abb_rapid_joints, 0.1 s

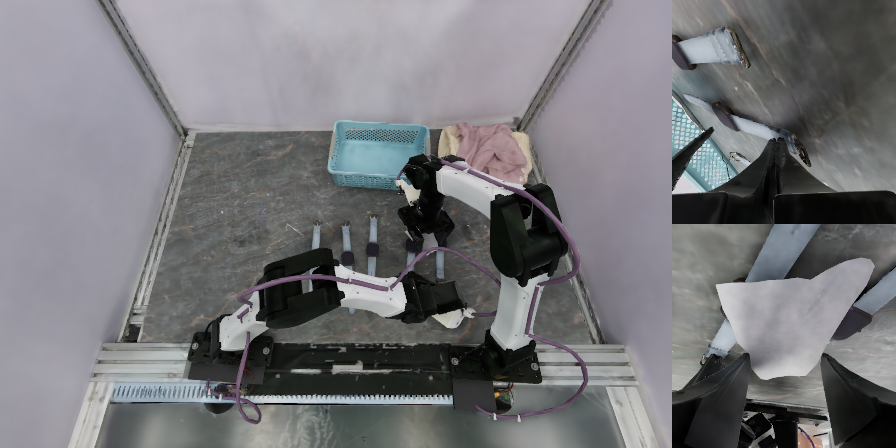R joints 24 116 83 -62 1 0, 296 -173 46, -7 -3 -100, 42 -91 0, 58. L joints -78 126 81 -17 -31 48, 204 -135 16, 58 -30 -76, -66 37 -65, 2. Camera -128 25 869, 50 6 -87, 6 -100 -3
T_ROB_R: MoveAbsJ [24.1,115.9,83.2,-61.9,0.9,-0.2], vmax, fine, tool0;
T_ROB_R: g_MoveTo 57.6;
T_ROB_L: MoveAbsJ [-77.6,126.4,81.4,-16.9,-30.7,48.3], vmax, fine, tool0;
T_ROB_L: g_MoveTo 1.7;

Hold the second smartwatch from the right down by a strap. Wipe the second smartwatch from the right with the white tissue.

T_ROB_R: MoveAbsJ [24.0,114.1,82.7,-62.8,1.1,0.0], vmax, fine, tool0;
T_ROB_R: g_MoveTo 53.3;
T_ROB_L: MoveAbsJ [-77.4,126.8,81.1,-17.8,-29.3,48.3], vmax, fine, tool0;
T_ROB_L: g_MoveTo 2.8;
